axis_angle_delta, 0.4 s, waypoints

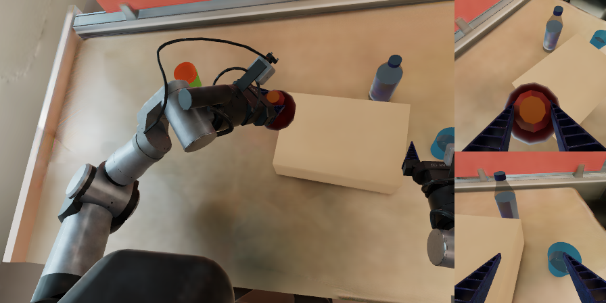R 432 -456 174, 90 -2 -43, -2 -100 -1, 92. L 512 -87 290, 47 -52 -71, -74 -67 -1, 50. Camera 159 -167 993, 29 25 -92, 7 -97 -24

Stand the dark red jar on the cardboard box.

right position: 0.0 0.0 0.0; rotation: 0.48 0.86 -0.15 0.1; gripper: 9.3
left position: -1.2 -6.7 -7.6; rotation: -0.77 -0.25 0.59 0.4; gripper: 0.9
